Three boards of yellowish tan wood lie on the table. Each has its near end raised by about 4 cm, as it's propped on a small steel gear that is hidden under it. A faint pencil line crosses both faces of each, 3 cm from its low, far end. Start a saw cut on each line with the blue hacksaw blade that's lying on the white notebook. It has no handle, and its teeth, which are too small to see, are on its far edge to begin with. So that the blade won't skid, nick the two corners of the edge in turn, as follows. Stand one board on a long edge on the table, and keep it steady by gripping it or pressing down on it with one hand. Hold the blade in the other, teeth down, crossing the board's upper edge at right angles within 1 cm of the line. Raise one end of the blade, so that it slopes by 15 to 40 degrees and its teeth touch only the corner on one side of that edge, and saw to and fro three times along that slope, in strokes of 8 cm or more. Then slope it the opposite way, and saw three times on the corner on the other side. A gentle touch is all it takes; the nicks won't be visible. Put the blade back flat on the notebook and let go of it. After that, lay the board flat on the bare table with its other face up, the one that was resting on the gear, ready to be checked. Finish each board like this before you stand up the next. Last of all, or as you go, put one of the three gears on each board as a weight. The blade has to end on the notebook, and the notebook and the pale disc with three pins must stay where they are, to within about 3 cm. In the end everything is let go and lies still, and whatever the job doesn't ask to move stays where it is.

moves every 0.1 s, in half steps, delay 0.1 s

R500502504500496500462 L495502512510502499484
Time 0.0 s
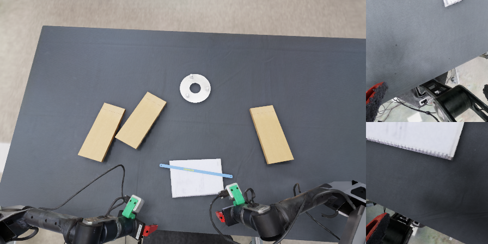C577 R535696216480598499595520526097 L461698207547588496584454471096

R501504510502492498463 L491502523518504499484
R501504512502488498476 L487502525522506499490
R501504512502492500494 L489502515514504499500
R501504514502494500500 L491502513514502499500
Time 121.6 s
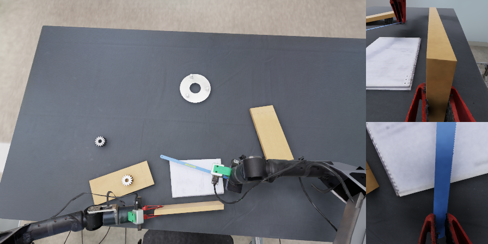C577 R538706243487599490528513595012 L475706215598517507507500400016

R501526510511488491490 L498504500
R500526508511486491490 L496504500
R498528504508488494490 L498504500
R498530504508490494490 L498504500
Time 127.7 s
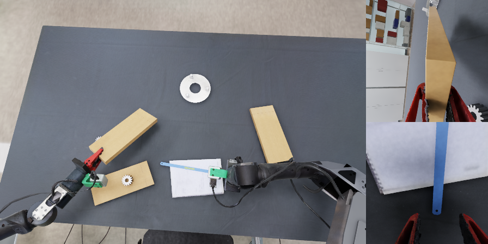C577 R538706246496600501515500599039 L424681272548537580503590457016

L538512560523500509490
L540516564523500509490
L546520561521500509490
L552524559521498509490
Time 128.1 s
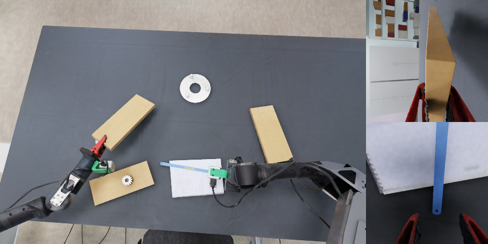C577 R538706246496600501515500599039 L425688283540530586496595469016

L553522555518500507490
L557530547516502503490
L553536545516500503490
L546526531512502503490
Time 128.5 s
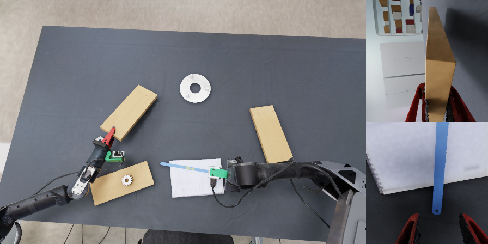C577 R538706246496600501515500599039 L429695291535524590491597477016

L543532521508504502490
L539540518510504501490
L531526514506502500540
L528504506502504498540
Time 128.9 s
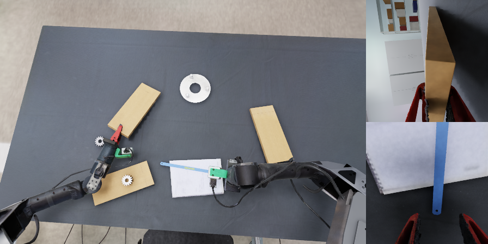C577 R538706246496600501515500599039 L432704295532520592489598482020

L520490505500506498532
L514486505502506500512
L512484505
L512484505
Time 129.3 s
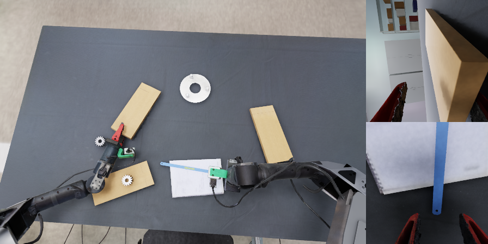C577 R538706246496600501515500599039 L434706295533521592489598482055

L508486507
L506488506
L504496506490500507500
L502504506479500513500
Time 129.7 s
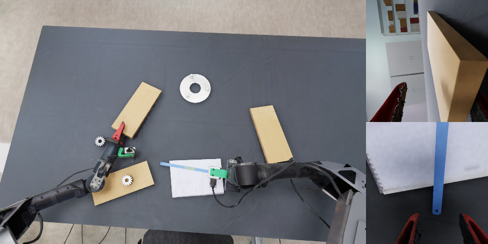C577 R538706246496600501515500599039 L435705296534522592488597481055

L502502508475500514500
L498498508475500514500
L498498508475500514500
L499498510475498514500
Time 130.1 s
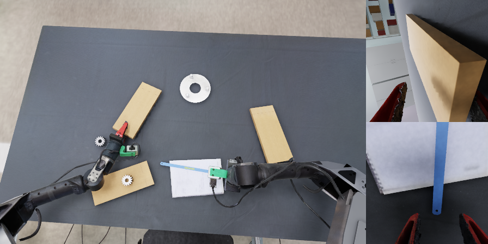C577 R538706246496600501515500599039 L436708296531542585477590463055

L499498510473498516500
L501498512473498516500
L502498506477500513500
L502498498481500511500
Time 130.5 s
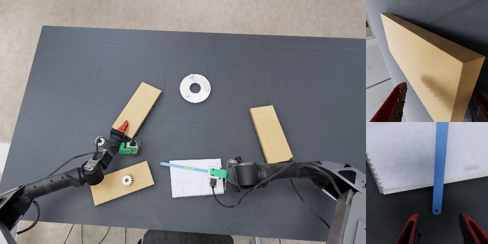C577 R538706246496600501515500599039 L435710296523563574467576445055

L493496484488500507500
L486496475494500502500
L480494467
L470494468
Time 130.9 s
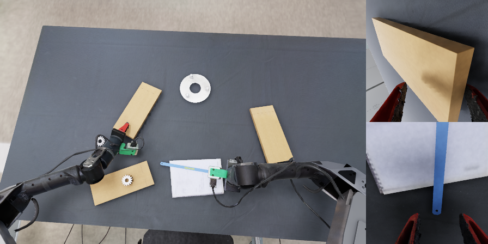C577 R538706246496600501515500599039 L435708293522568570464573441055

L474496474
L477484479
L481470479
L483480485
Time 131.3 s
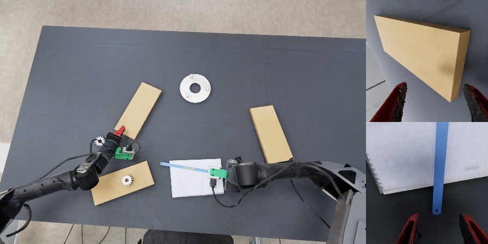C577 R538706246496600501515500599039 L432705289522568570464573441055

L486492495
L490504497
L492506496
L494506496
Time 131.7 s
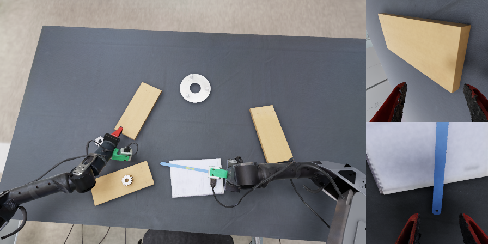C577 R538706246496600501515500599039 L431702288522568570464573441055

L494506496
L496504498
L496504498
L498502498
hold
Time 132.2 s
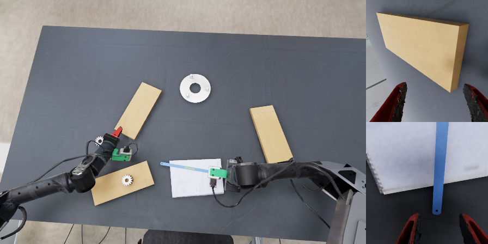C577 R538706246496600501515500599039 L431703288521568570464572441055

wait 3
L484504497486492497515
L470506496472484494515
L460496502469480492509
L458490507471480492500
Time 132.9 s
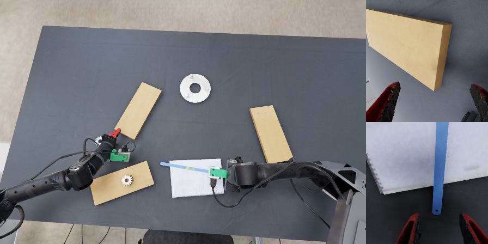C577 R538706246496600501515500599039 L427705285519579558473561426070

L460490506469480492500
L460490506469480492500
L462488508471480492500
L460488506471478490500
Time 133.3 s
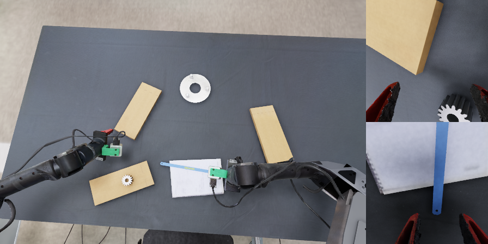C577 R538706246496600501515500599039 L420706283518590540487543410070

L462490504469478490500
L462492504469480492500
L477492509484488495500
L483492509488488497500
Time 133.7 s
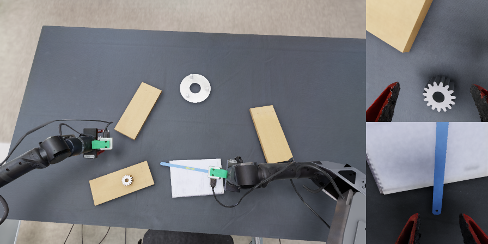C577 R538706246496600501515500599039 L413706282519595525500525403070

L486496501482488495500
L484496505482490495500
L491494509490494495500
L494494506490494495500
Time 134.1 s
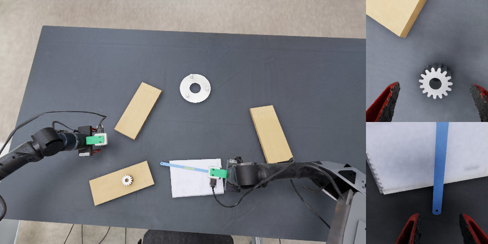C577 R538706246496600501515500599039 L409705281521597515508513401070

L492496502486492495500
L490494505486490495500
L494494504486490493500
L498494506492494496500
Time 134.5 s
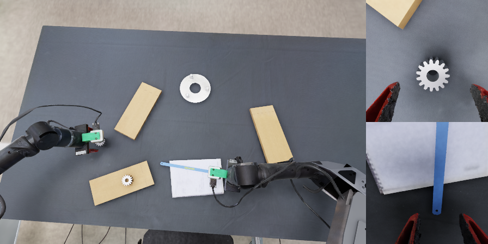C577 R538706246496600501515500599039 L407705280524597506515502401070

L502496508
L506498506
L506498506
L504498506
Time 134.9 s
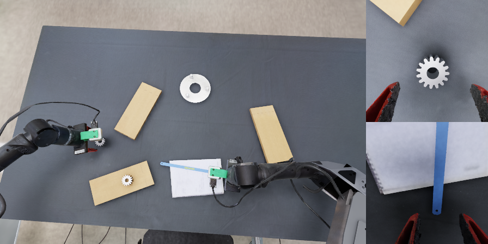C577 R538706246496600501515500599039 L406705281525597504516500401070

L504498504
L504498504
hold
hold
hold
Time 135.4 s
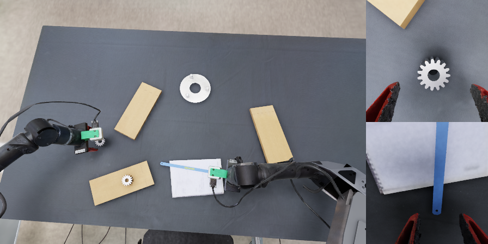C577 R538706246496600501515500599039 L407704281525597504516500401070

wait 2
L504524502
L510546501
L514554499
L516554493
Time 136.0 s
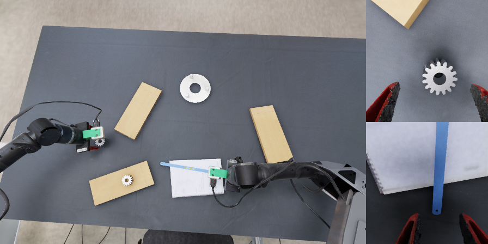C577 R538706246496600501515500599039 L407708282524597505516501401070

L510540493
L508532494
L504520496500502498460
L502512496500502498460
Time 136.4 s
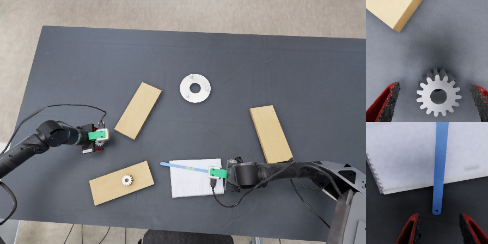C577 R538706246496600501515500599039 L409714282525597504515501401057

L500506496500500498460
L500504498500498500460
L500504498500498500460
L500506498500500500460
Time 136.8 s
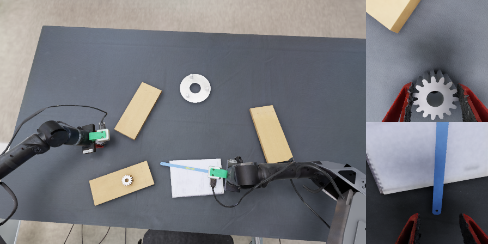C577 R538706246496600501515500599039 L409714282525597504515500401042

L510476505
L521448513
L536438530500502498490
L551434551504504498490
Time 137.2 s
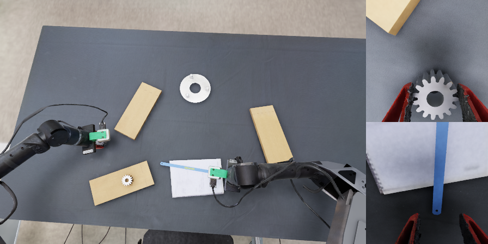C577 R538706246496600501515500599039 L411710282525597503515499401042

L566454558
L572470558
L569480552
L571486550
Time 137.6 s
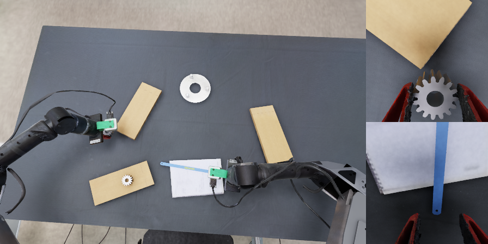C577 R538706246496600501515500599039 L421706291525597504515500401042

L571488552
L573490552
L571492546
L562494538
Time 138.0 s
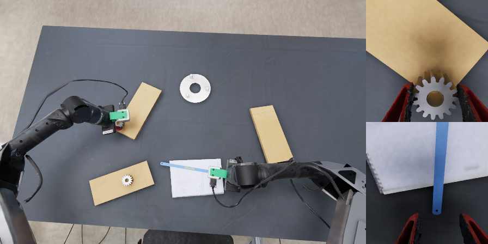C577 R538706246496600501515500599039 L431706299525597504515500401042

L552494531
L535492520
L527494516500498500490
L521498517
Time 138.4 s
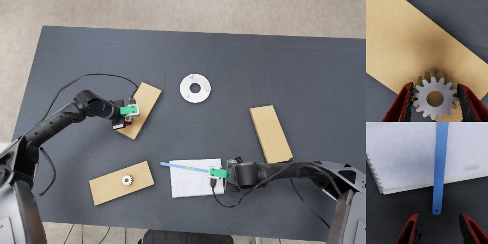C577 R538706246496600501515500599039 L439707304525597504515500401042

L519500515
L519500511
L514504507
L508508506
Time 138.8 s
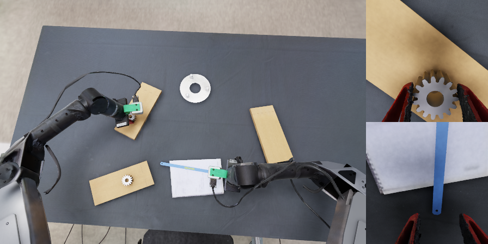C577 R538706246496600501515500599039 L441708306525597504516500401042

L506510504
L504508504
L504502504
L504500504
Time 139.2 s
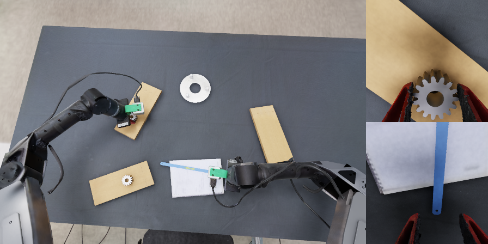C577 R538706246496600501515500599039 L442710306525597504516499401042

L504498504
L504498504
L504498504
L504498504
L504498504
L502498502
hold
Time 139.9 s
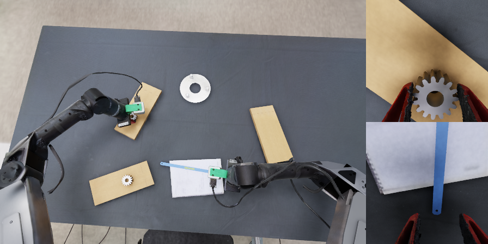C577 R538706246496600501515500599039 L442710307525597504516500401042

hold
R510502501508502502540 L500498500500500500520
R522502505518502505540 L500498500500500500520
R532504502522504507527 L500500500500500500517
R528506494514504503508
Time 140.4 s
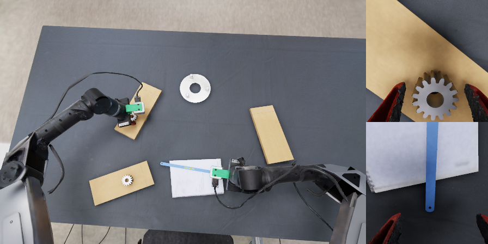C577 R541706248494599512516489598078 L443710307525597504516500401060

R524504493512502503500 L498488498
R520500497514502503500 L500476500
R520500493514502505500 L498468500
R524502495514504503500 L492462502
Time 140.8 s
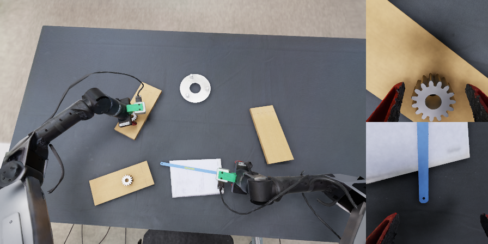C577 R545706248492597523518479596078 L444708306526597504515500401060

R522502495512504503500 L490466503
R524502495514504503500 L492468498
R526500496516506503500 L496468492498502502500
R530502494516506503500 L497468490
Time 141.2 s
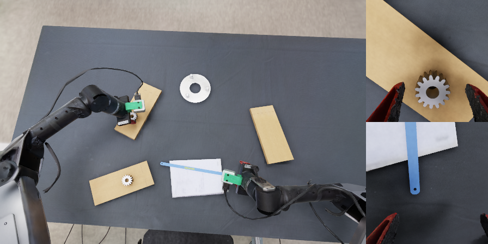C577 R549705248491594532521470593078 L444703306525597504515500401060

R528500494516506503500 L498466492500502502500
R532500494516506503500 L501472488500504504500
R532500494518506501500 L505476482500504506500
R536502494518506501500 L507480480500506506500
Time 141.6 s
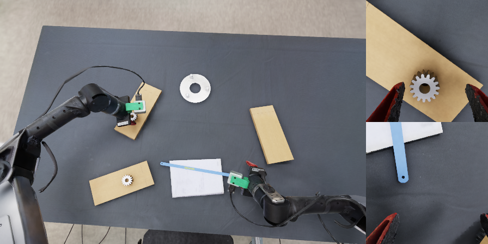C577 R554704249490589545525458587078 L446698304524597503512500401060

R532502492516506501500 L505482482500506504500
R532502492514506499500 L505488482500504504500
R528500492514504497500 L505492478500506506500
R526500494514504497500 L509494475500508506500
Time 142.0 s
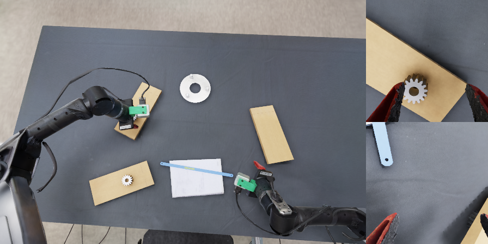C577 R560703250492582557528447580078 L449696299522597502508500400060

R526500494514504499500 L509494475500506506500
R524502495512504499500 L509494477500506506500
R524502493510502497500 L509496477500506506500
R522502495510502497500 L509498477500506506500
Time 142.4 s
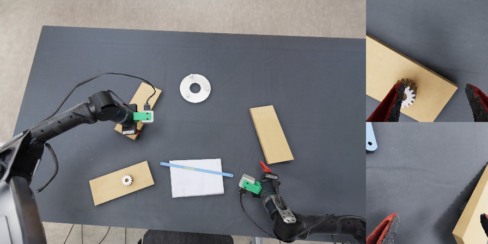C577 R565703250495576565529439573078 L452695295520598501504500400060

R522502495512502497500 L511500475500506506500
R522502495512502495500 L513502475500506506500
R522502495510502495500 L514504473500508506500
R522502495510502495500 L516504473500508506500
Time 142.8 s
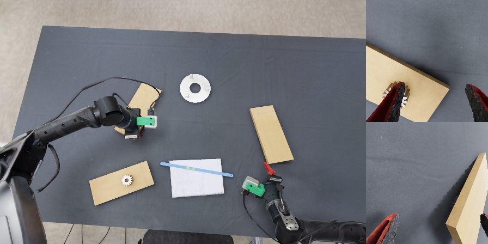C577 R568702250497569572528432567078 L455695291516599501500501400060

R518502495506502498500 L511504479500506504500
R516504495506500498500 L511506479498506504500
R518502499510500495500 L509508475498504504500
R522502497510500493500 L514510471500506504500
